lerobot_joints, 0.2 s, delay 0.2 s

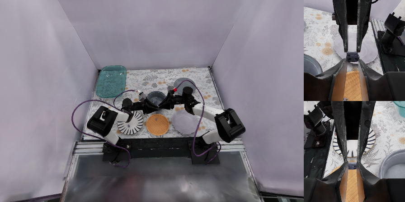R joints 28 82 38 36 -64 6, 228 -8 198, -3 100 -7, 97 2 -22, 15. L joints -28 91 25 78 61 -23, 221 16 176, 3 -100 8, -97 -1 23, 20. Camera -179 38 941, 51 1 -86, -2 -100 -2
{"right_j1.pos": 27.8, "right_j2.pos": 82.0, "right_j3.pos": 37.7, "right_j4.pos": 36.4, "right_j5.pos": -63.6, "right_j6.pos": 5.9, "right_grip.pos": 16, "left_j1.pos": -27.6, "left_j2.pos": 91.2, "left_j3.pos": 24.7, "left_j4.pos": 77.7, "left_j5.pos": 60.9, "left_j6.pos": -23.0, "left_grip.pos": 23}

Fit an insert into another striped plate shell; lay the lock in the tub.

{"right_j1.pos": 27.1, "right_j2.pos": 81.2, "right_j3.pos": 38.3, "right_j4.pos": 32.6, "right_j5.pos": -64.3, "right_j6.pos": 4.4, "right_grip.pos": 29, "left_j1.pos": -27.4, "left_j2.pos": 91.0, "left_j3.pos": 25.1, "left_j4.pos": 76.2, "left_j5.pos": 61.3, "left_j6.pos": -22.0, "left_grip.pos": 0}
